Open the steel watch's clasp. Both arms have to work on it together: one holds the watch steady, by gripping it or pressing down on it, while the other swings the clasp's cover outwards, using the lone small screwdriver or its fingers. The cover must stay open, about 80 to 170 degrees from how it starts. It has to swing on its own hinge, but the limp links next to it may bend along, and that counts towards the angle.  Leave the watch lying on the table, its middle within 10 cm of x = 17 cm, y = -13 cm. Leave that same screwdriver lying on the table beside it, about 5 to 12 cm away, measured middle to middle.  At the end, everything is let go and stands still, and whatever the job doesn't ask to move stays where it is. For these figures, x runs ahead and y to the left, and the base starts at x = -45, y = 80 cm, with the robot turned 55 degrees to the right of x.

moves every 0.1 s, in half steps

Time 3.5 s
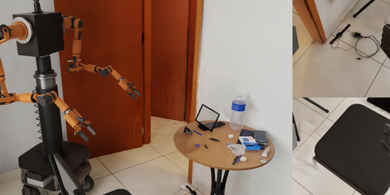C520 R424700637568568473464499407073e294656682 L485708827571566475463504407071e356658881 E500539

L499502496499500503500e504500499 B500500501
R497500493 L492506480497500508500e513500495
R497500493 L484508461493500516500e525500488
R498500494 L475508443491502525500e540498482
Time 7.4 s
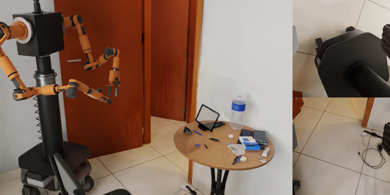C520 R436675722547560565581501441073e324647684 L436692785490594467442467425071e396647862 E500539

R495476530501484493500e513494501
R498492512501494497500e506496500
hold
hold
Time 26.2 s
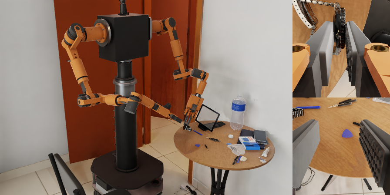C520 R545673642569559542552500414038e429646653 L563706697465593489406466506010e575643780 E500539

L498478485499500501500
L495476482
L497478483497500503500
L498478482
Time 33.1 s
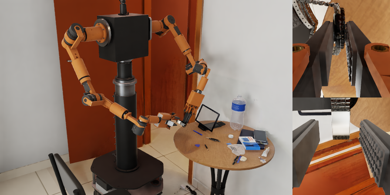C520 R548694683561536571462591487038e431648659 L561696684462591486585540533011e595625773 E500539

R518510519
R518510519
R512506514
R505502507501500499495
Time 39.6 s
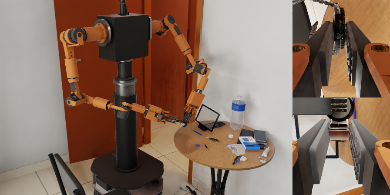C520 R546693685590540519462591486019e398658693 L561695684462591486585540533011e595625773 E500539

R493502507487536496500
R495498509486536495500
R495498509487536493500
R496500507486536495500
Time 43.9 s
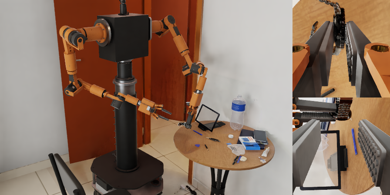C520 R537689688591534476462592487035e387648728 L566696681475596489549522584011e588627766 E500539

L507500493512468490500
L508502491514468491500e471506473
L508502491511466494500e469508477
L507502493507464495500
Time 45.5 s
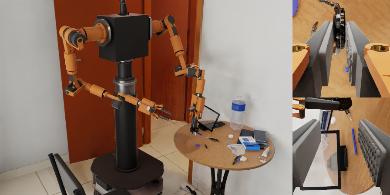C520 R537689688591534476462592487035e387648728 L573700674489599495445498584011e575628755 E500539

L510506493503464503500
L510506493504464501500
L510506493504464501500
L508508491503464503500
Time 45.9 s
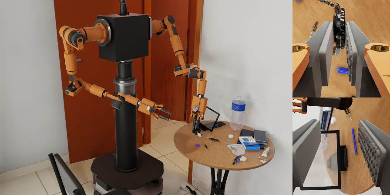C520 R537689688591534476462592487035e387648728 L575701673489599495424495565011e573628753 E500539

L508508491503464503500e504494496
L508508491503462503500e507492495
L508508491502464504500
L510510493503464506500
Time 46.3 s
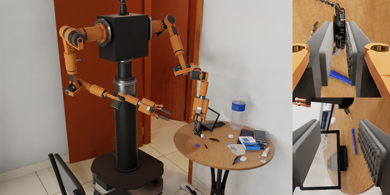C520 R537689688591534476462592487035e387648728 L577703671488599494409491540011e573627752 E500539

L508510491503462506500
L507508490503464506500
L508510491503464506500e508494500
L508510491502464504500e511494502
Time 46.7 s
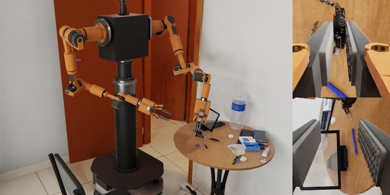C520 R537689688591534476462592487035e387648728 L578705669486599492402487513011e572626751 E500539

L508510491502464504500
L508512494503464506500
L504508496502480504500
L504508496502482504500
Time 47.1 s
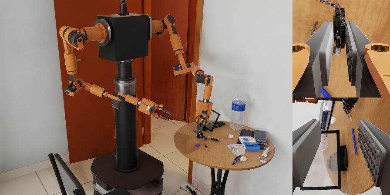C520 R537689688591534476462592487035e387648728 L580707668484598491402484491011e573626751 E500539

L505508494502474504500e511494500
L505506494500478503500e514494502
L504506496501482501500
L506508497503480503500
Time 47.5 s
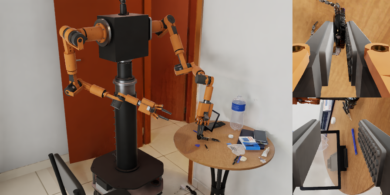C520 R537689688591534476462592487035e387648728 L581709667484598489405482474011e574625751 E500539

L504508496502480504500
L504506496500484503500
L503506497501492501500e511492500
L501508499e516490501
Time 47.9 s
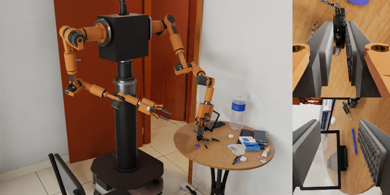C520 R537689688591534476462592487035e387648728 L581710666483598489408480466011e574624750 E500539

L501508501
L500508500
L500508500
L500508500
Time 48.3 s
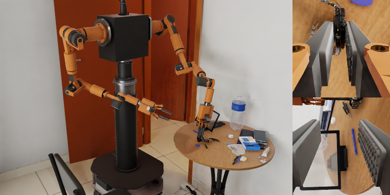C520 R537689688591534476462592487035e387648728 L582712666483598489409480465011e575623750 E500539

L500506500
L500508500e513496504
L500508500e513494504
L500504500
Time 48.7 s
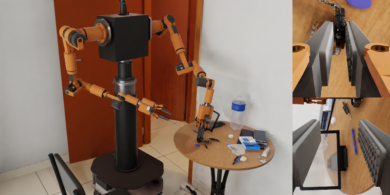C520 R537689688591534476462592487035e387648728 L581712665483598488408480466011e576622750 E500539

hold
hold
hold
L500502500500500500514
L500500500500500500513
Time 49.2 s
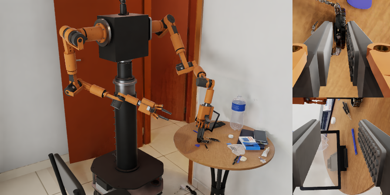C520 R537689688591534476462592487035e387648728 L581713665483598488408480466016e576622750 E500539

L501500501500500500511
hold
hold
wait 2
L501488501
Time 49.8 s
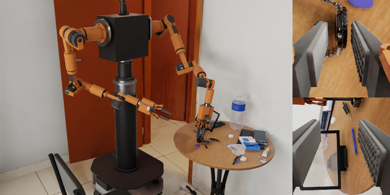C520 R537689688591534476462592487035e387648728 L582712666483598488408480466022e576622750 E500539

L503476503
L504474504
L504474504
L503484503
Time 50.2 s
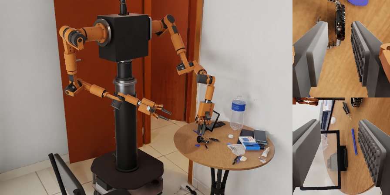C520 R537689688591534476462592487035e387648728 L582707666483598488408480466022e578622751 E500539

L508484500500500500518
L514478497500500500518e520482499
L518476495500500500512e523480496
L518478495
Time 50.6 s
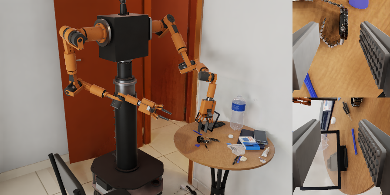C520 R537689688591534476462592487035e387648728 L585703666483598488408480465038e581619751 E500539

L517476494
L513480495
L515482495500500500516
L520482494500500500516
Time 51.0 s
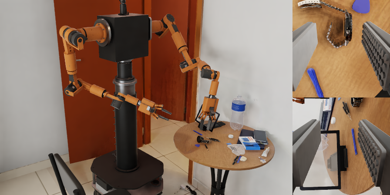C520 R537689688591534476462592487035e387648728 L588699665483598488408480465046e583616749 E500539

L521480492500500500512
L521480492
L521480492
L521480492
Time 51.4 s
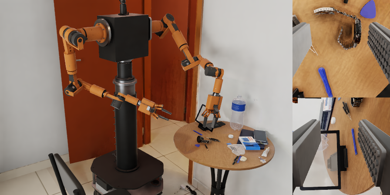C520 R537689688591534476462592487035e387648728 L593695664483598489408480465052e585612747 E500539

L518482492
L510490495
L503496497e510492504
Le510496504
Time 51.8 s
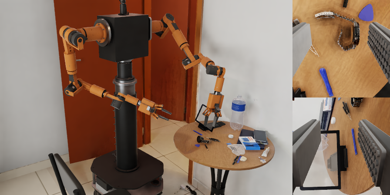C520 R537689688591534476462592487035e387648728 L594693663483598489408480466052e585609746 E500539

hold
hold
hold
hold
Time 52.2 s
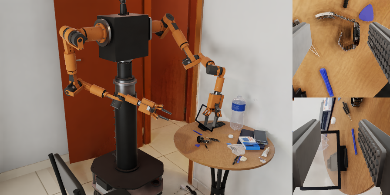C520 R537689688591534476462592487035e387648728 L594693663483598489408480466052e586609746 E500539

hold
hold
hold
hold
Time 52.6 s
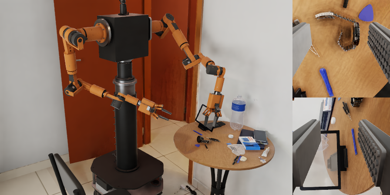C520 R537689688591534476462592487035e387648728 L594693663483598489408480466052e586609746 E500539

hold
hold
hold
hold
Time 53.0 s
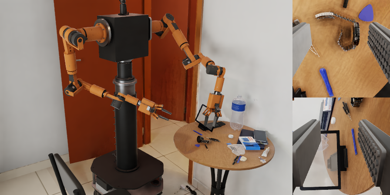C520 R537689688591534476462592487035e387648728 L594693663483598489408480466052e586609746 E500539

done
